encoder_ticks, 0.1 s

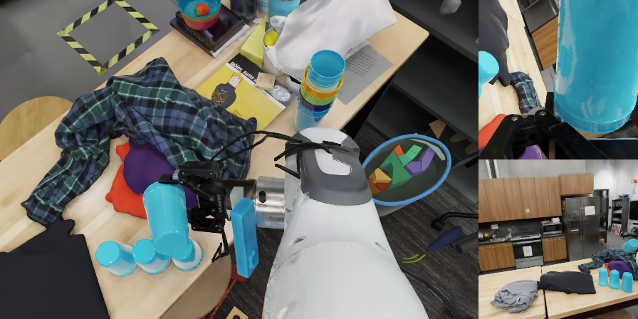R joints -74 -5 11 -153 80 93 -27, 188 377 279, -56 81 -16, 37 42 83, 73. Camera 123 149 909, 30 26 -92, 65 -76 0
1207,1996,2170,303,2953,3101,1737,73

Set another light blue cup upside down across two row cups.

1235,1981,2195,285,2966,3138,1840,33
